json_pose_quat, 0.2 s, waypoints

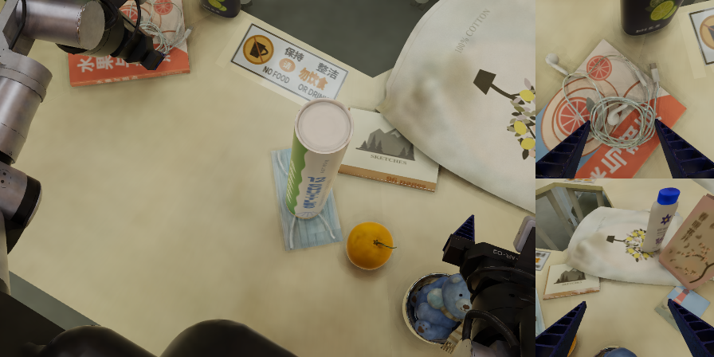R 437 -226 208, 79 11 -61, 15 -99 2, 103. L 503 431 33, 45 -10 -88, -23 -97 0, 82. Camera 145 -8 1110, 22 12 -97, 48 -88 0
{"right": {"position": [0.437, -0.226, 0.208], "rotation": [0.023, -0.894, -0.074, -0.442], "gripper": 0.103}, "left": {"position": [0.503, 0.431, 0.033], "rotation": [0.027, 0.965, -0.110, 0.238], "gripper": 0.082}}

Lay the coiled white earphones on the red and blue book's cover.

{"left": {"position": [0.503, 0.428, 0.032], "rotation": [0.029, 0.964, -0.112, 0.238], "gripper": 0.068}}
